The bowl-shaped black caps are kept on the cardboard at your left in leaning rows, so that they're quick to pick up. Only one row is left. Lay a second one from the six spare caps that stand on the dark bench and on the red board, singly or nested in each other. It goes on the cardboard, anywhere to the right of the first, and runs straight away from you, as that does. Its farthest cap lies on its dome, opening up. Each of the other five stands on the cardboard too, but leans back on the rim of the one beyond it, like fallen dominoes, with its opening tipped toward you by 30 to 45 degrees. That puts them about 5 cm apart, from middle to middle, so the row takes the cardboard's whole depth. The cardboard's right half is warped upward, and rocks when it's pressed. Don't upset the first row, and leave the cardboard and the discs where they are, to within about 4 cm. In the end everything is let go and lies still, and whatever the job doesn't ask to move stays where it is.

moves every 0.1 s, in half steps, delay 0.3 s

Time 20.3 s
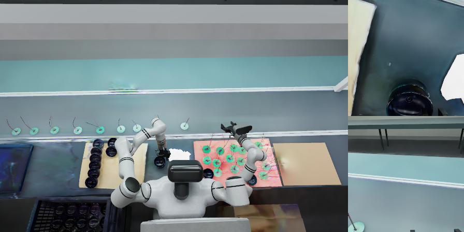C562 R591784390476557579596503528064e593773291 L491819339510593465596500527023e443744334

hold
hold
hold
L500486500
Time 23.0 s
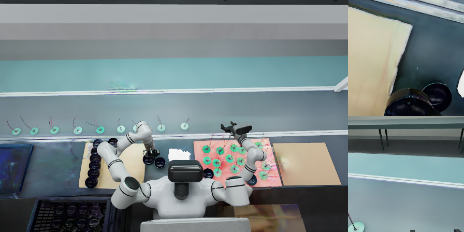C562 R591784390476557579596503528064e593773291 L471807339510598483597494525003e421740325

L366504497528496501497
L368504491530496503497
L367504485530494503497
L381504480526494501497
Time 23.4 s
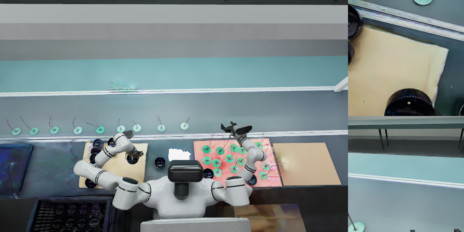C562 R591784390476557579596503528064e593773291 L446806340511599505597488523003e401737300

L394506477522494500497e519500363
L427506483516494500497e523508408
L453506485510494499497
L480502494
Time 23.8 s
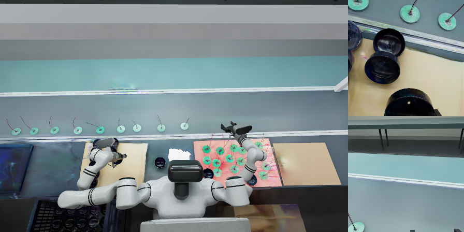C562 R591784390476557579596503528064e593773291 L421806339509596527597485520003e396733270

L494502497
hold
hold
L499512508
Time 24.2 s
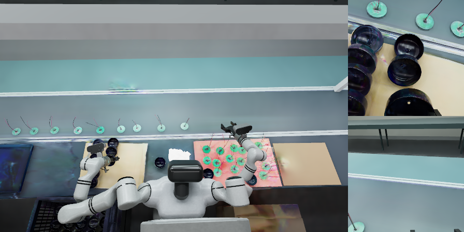C562 R591784390476557579596503528064e593773291 L412807337508594533596484521003e399734258

L494526516504500500497
L487542527508498501497
L485554533508498501497
L489546527
L494534520
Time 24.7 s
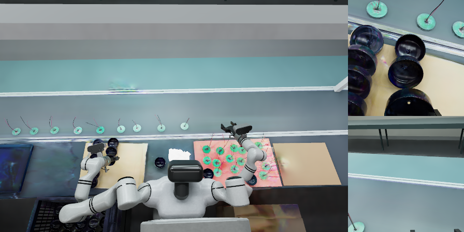C562 R591784390476557579596503528064e593773291 L411810339508594534596484521003e399736259

L497526514
L499522510
L499512506502500500521
L500504502502500500521e506510497
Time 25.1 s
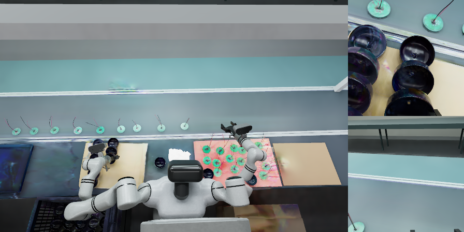C562 R591784390476557579596503528064e593773291 L409819343508593537596484522003e401742260

L500502500502500500517
hold
hold
hold
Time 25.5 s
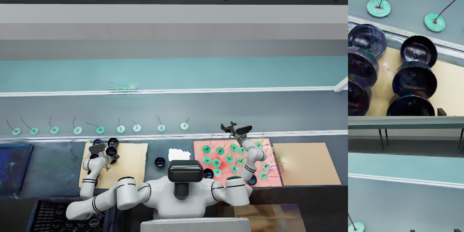C562 R591784390476557579596503528064e593773291 L408821344508592538596483522021e402744261

hold
R510500485494498497500 L501486492
R519500472489496493500 L502472484
R539500448481490486491 L512450479
R551500429474488481491 L524432476
R567500412466486477486 L557440492486498499500
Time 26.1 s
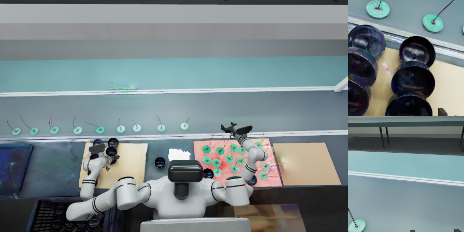C562 R592784388475559577596503528064e596771291 L409819344508592538596483521023e402743260

R570500402464482474490 L582460504474494497500
R576498399462484474486 L605478518470496497500
R574498397462484474490e581416474 L611496517468494497500
R574500399462482474486e574412463 L618502510470496497500e531532660
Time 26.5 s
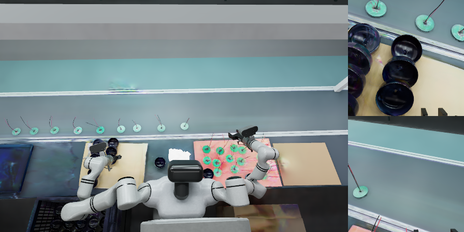C562 R602785372477576561593497538052e610762291 L417808340508594532595483527023e399738264

R579504395460484474490 L622502502472496495500e552538642
R576510397462484474488 L623504492475496493500
R572520399462484474493 L624502486474496495500
R568536400462486476494e525444454 L624502484474496495500
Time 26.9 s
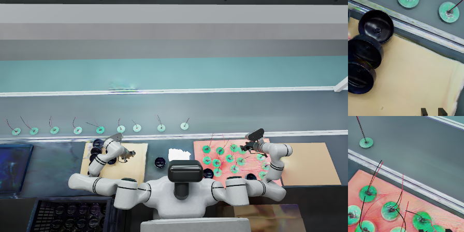C562 R616786352486593535586494551036e624747287 L439808341509599510592488537023e400741294

R568544404464486476500e521448450 L624502484477498494500
R567554408466488479500 L622504484475496493500
R563564414468488479500 L622506484472494495500
R551564427474490481500e501492472 L610504487474496495500
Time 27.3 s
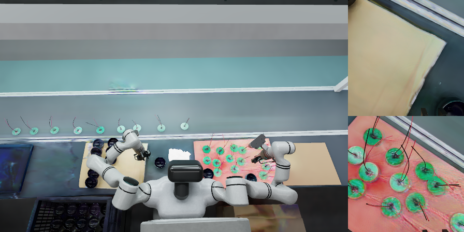C562 R632793329502600505577495564025e630737280 L466809338513599490589492545023e417746317

R542560438477492486500e500494476 L598502487478498496500
R532540457485494490500 L569502493484496496500e551490529
R521528472491496493500 L549500495490498497500e532490519
R509514487 L520500500
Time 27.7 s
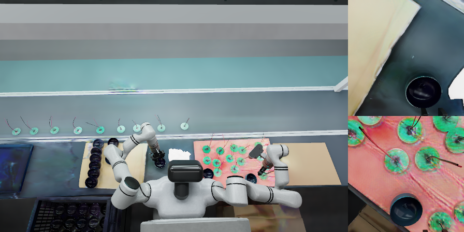C562 R641804315514598487571499570025e630735275 L486810336516595475586498550023e431748327

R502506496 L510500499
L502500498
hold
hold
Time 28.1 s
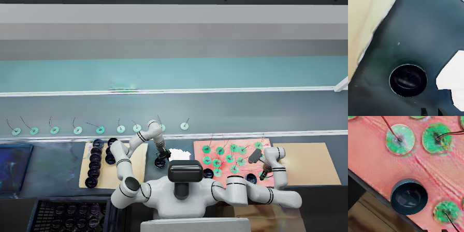C562 R645809310519597482570500572025e630735273 L494810335518594470586500552023e438747330

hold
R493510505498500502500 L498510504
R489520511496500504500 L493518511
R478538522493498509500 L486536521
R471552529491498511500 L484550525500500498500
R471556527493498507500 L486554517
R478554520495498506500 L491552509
